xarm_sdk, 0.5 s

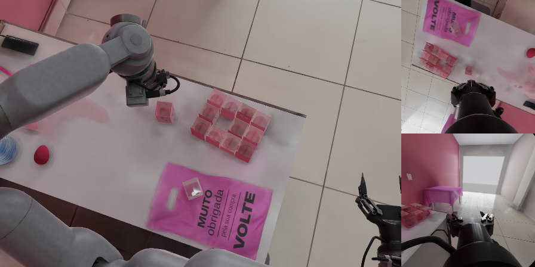R 420 -332 147, 94 23 -27, 25 -97 2, 88. L 446 268 162, 13 -1 -99, -39 92 -6, 1. Camera 104 26 1110, 28 9 -96, 32 -95 0
right.set_servo_cartesian([420.4, -332.5, 146.6, 174.9, -74.5, 19.2])
right.set_gripper_position(850)
left.set_servo_cartesian([445.5, 268.0, 161.8, -176.4, 6.8, -156.6])
left.set_gripper_position(13)

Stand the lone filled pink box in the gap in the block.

left.set_servo_cartesian([438.3, 271.9, 113.7, -174.8, 6.4, -166.3])
left.set_gripper_position(189)
